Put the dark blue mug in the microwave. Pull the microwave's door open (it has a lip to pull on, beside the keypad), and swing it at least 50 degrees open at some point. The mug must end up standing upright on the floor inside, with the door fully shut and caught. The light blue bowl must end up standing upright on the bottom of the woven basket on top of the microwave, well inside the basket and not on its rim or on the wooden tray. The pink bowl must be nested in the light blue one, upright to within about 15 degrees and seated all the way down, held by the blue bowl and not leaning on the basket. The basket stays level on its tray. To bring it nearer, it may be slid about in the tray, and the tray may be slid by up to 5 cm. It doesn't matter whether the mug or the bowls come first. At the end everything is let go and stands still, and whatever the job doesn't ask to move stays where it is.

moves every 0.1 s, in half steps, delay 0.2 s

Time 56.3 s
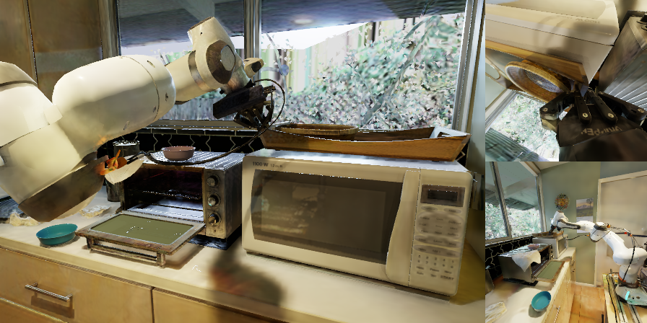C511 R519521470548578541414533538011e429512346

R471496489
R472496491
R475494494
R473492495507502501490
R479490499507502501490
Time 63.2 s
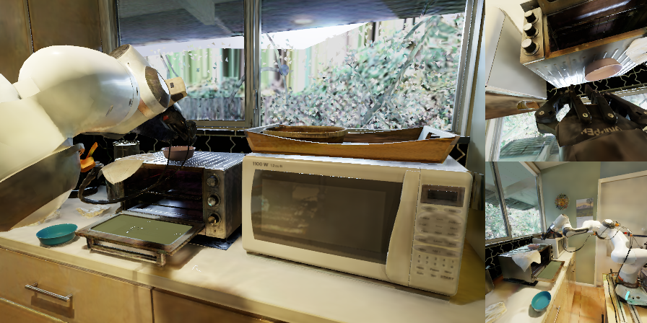C511 R459526487532564569417483554032e432506325

R468498522511504504500
R474494519511504504500
R475494516511504504500
R476494515511504504500
R476494515510504502500
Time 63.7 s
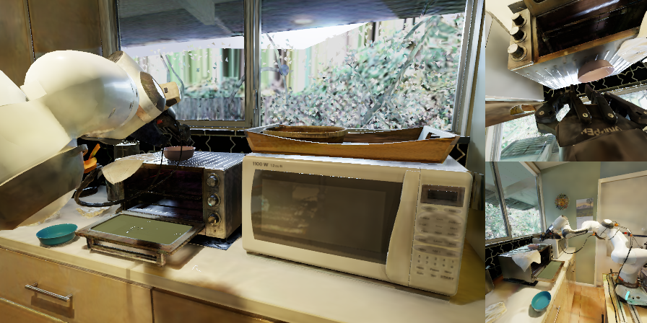C511 R454528490532563571418480554032e432506327

R478492515508504503500
R484490512508502503500
R488488508507502501500
R492488506507502501500
R494488505507504501500
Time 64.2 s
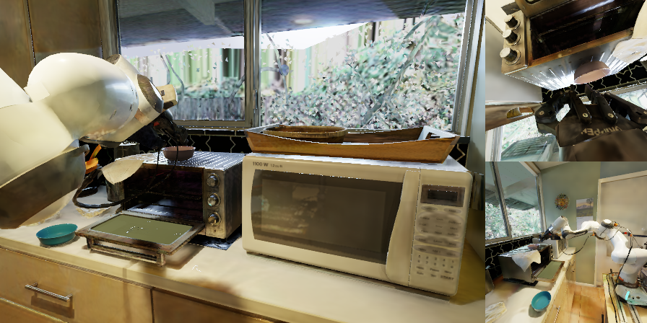C511 R451529492531562572419478554032e432506328

R494488505507504501500
R495490503
R496492500
R497496499
hold
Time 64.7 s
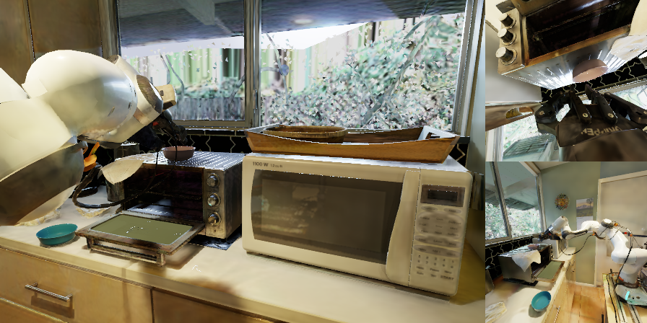C511 R451528493531560574420475554032e431506328

hold
hold
hold
hold
hold
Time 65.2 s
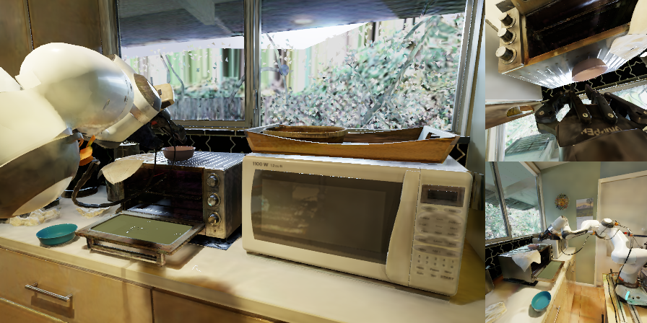C511 R450527493533560573420476555032e430504329

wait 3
R509508520
R522516538
R530526554
R532530564
R525524559
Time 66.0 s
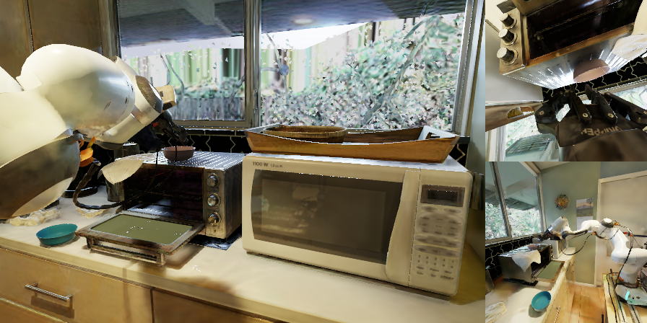C511 R452529493533560573420476556032e430504329

R519526551
R516528539
R513530533
R510526526
R507524525
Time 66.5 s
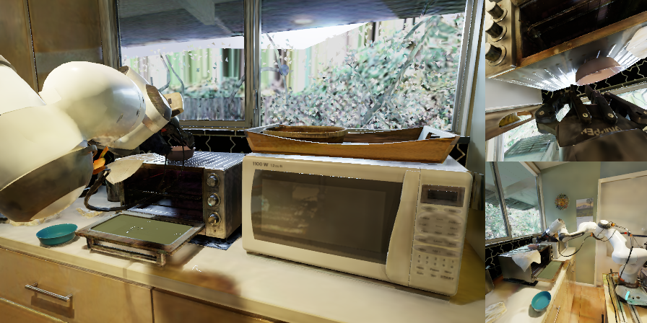C511 R456533500533560573421476556032e431508336

R505524524
R505524524
R505526524
R505528524
R502524523
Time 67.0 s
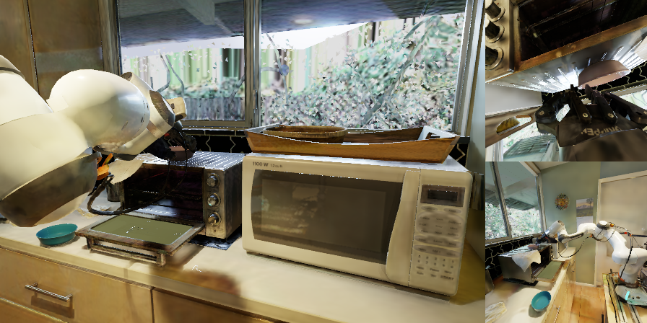C511 R457536501533560573421476556032e431509337

R501518522
R500514520
R500510520
R500510520
R500510518498496501467
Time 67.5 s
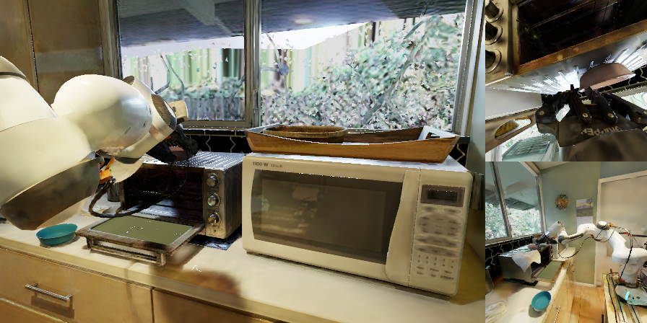C511 R458538501533560573420476556032e432511338

R499510516498496501467
R499510512498498501470
R501506506498498501479
R503504501497500499489
R503502496497500499493
